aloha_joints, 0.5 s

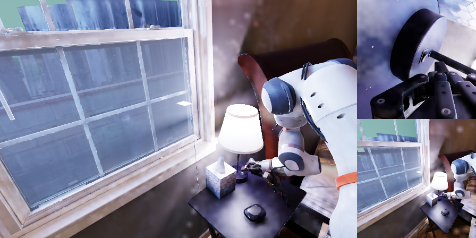R joints -37 50 -20 -116 115 111 -88, 471 -403 63, 88 13 -45, 37 41 84, 0. Camera 110 353 728, 70 -60 -39, -68 -72 -9
[-0.653, 0.872, -0.340, -2.018, 2.003, 1.932, -1.545, 0.00]

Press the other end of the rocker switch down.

[-0.638, 0.863, -0.333, -2.042, 2.012, 1.966, -1.511, 0.00]
